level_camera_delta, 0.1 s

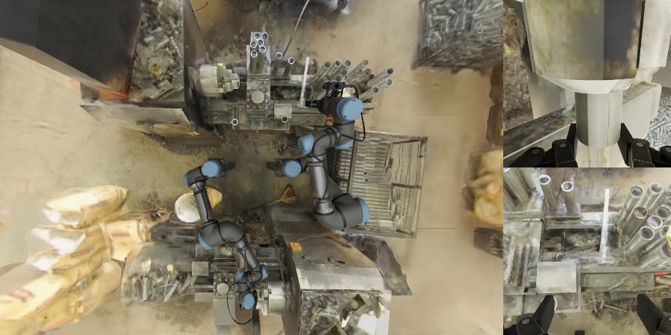R 361 776 320, 3 89 46, 100 -2 -2, 87. L -71 1057 -1052, -18 74 -65, -3 -67 -75, 45. Camera 2105, 1 100 -4, 100 -1 0

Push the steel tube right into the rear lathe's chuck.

R500500500500500500501 L528501499500500500460
